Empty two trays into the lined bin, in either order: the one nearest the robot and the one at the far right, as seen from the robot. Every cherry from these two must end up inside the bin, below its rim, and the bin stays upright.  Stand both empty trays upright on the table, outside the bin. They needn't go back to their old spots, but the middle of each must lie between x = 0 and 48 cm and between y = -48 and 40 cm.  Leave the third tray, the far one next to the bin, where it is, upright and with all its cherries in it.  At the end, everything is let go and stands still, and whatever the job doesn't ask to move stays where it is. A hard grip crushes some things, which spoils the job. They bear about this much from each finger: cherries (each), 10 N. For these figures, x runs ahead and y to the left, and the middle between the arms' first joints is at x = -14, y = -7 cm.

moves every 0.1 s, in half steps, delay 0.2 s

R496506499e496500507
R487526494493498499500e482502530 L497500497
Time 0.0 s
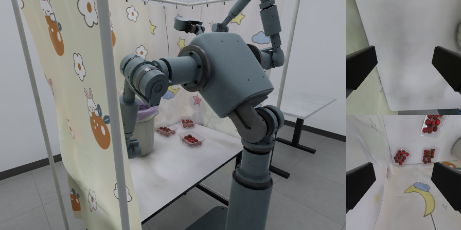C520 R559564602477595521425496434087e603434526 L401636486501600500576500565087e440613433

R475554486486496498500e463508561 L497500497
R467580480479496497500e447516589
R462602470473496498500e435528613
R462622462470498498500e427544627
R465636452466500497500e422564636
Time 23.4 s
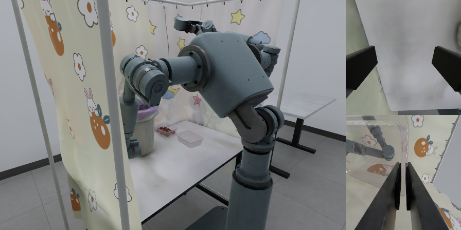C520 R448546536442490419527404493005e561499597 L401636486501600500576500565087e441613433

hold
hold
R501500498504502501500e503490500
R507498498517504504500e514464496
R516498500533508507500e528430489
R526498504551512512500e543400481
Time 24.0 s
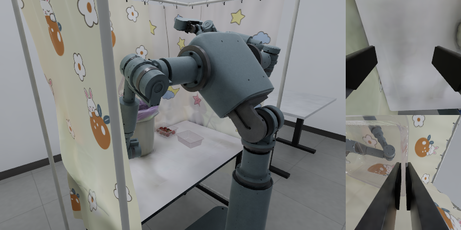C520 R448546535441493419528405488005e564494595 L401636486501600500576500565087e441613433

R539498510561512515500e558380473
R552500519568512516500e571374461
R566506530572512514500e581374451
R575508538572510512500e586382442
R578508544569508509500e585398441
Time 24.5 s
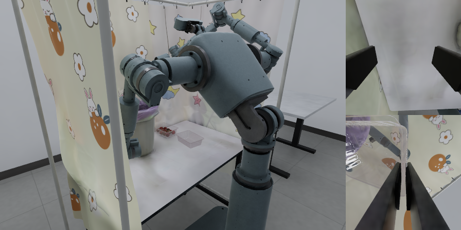C520 R459548539431527433534431437005e577469588 L401636486501600500576500565087e441613433

R575506541559504508500e578418446
R562504535546502505500e562442456
R540502524529502503500e539466470
R516498509511500502500e516486487
R505500504
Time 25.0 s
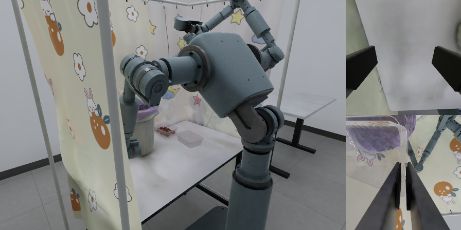C520 R475551549426550454535470411005e593450577 L401636486501600500576500565087e441613433

hold
hold
hold
R505518510504502498500e497502503
R517564533509504489500e488512514
R535620564518508479500e475526526
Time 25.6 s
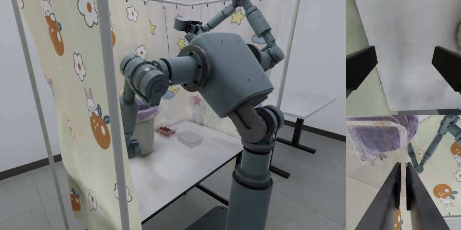C520 R476552550426551456534471410005e593450578 L401636486501600500576500565087e441613433

R557672591528510471500e463540537
R581706609534508466500e454554547
R606722620540506463500e449568554
R624722622544502464500e447578555
R632708616546496468500e446588554
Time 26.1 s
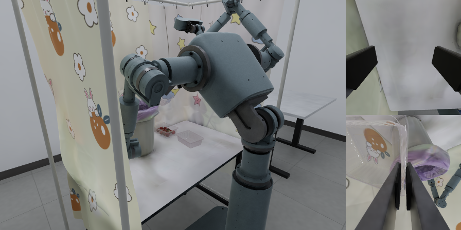C520 R493597576440578480521491403005e585461586 L401636486501600500576500565087e441613433

R631686605543490471500e449596551
R620662585541486477500e451598542
R604636566537482484500e456598536
R587612537529478491500e464594533
R567590520524478497500e472586526
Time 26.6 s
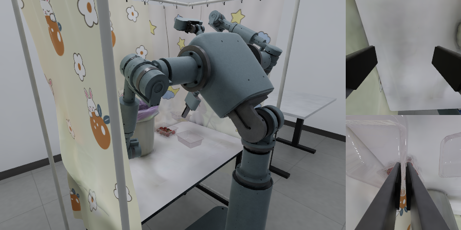C520 R523642604459590511531526408005e573484598 L401636486501600500576500565087e441613433

R547570504517480499500e479574519
R534550495511484499500e485554511
R518526494506492500500e492532506
R510510495e496512502
hold
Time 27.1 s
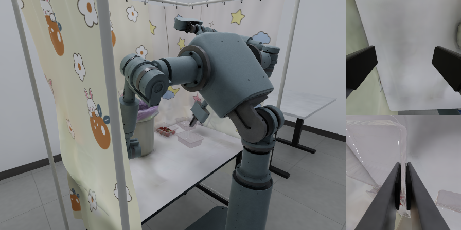C520 R534658606458589518544538418005e568500603 L401636486501600500576500565087e441613433

hold
hold
hold
R500500500500500500519
R500500500500500500519
R500500500500500500507
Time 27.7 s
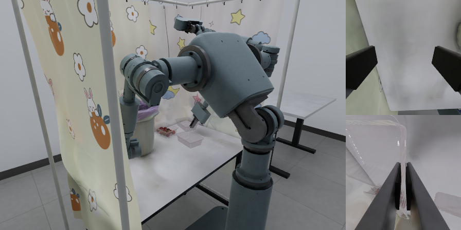C520 R534658606458589518544538419017e567501603 L401636486501600500576500565087e441613433

hold
hold
hold
R501490498500500500511
R502478494500500500511
R505448488500500500516
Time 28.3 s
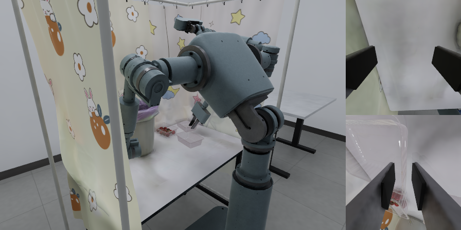C520 R535658606458589518545538419032e568498602 L401636486501600500576500565087e441613433

R507424485500500500512
R506410484502498501523
R508404481502498501520
R507422485502500501526
R503442490502500501520
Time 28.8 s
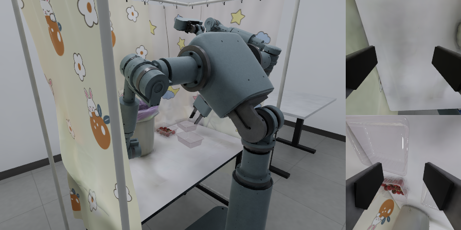C520 R538639602458589518545538419068e571484597 L401636486501600500576500565087e441613433

R501470496500500500506e519472493
R497490500e513492503
hold
hold
hold
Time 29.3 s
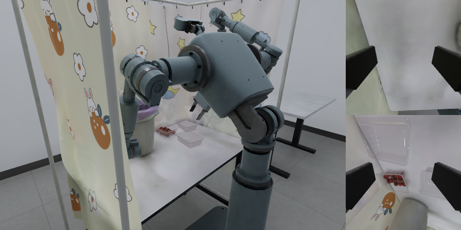C520 R539632600458589518545538419088e574474593 L401636486501600500576500565087e441613433

hold
hold
hold
hold
hold
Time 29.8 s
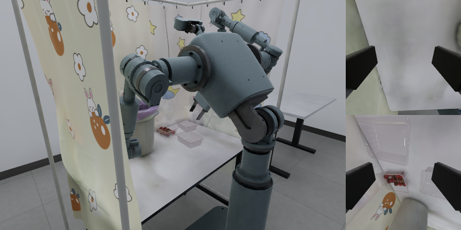C520 R539632600458589518545538419088e574474593 L401636486501600500576500565087e441613433

hold
hold
hold
hold
hold
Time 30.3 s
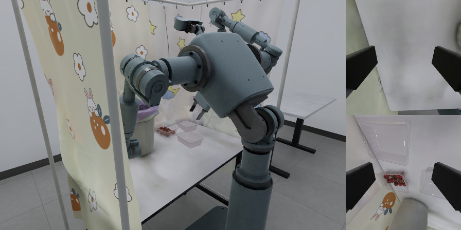C520 R539632600458589518545538419088e574474593 L401636486501600500576500565087e441613433

hold
hold
hold
hold
hold
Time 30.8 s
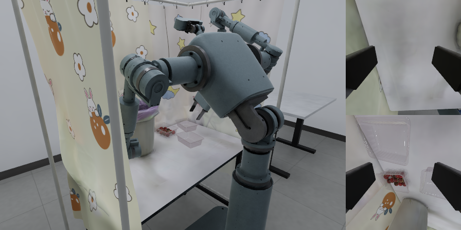C520 R539632600458589518545538419088e574474593 L401636486501600500576500565087e441613433

done
